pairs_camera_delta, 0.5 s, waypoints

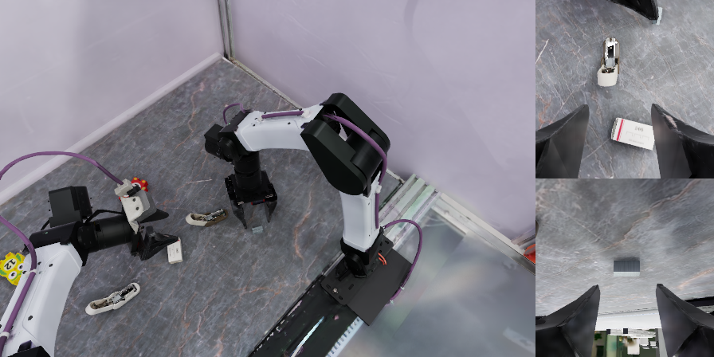R -28 96 827, 5 70 72, 96 -23 15, 53. L -216 103 743, 80 -17 57, 47 77 -43, 58. Camera 805, 1 -50 -87

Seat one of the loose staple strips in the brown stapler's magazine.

R: position x=-1 y=+10 z=+18 rotation rx=+0.3 ry=+1.2 rz=+1.3 grip=+1 | L: position x=+1 y=+1 z=+2 rotation rx=-0.4 ry=-0.3 rz=-0.2 grip=+1
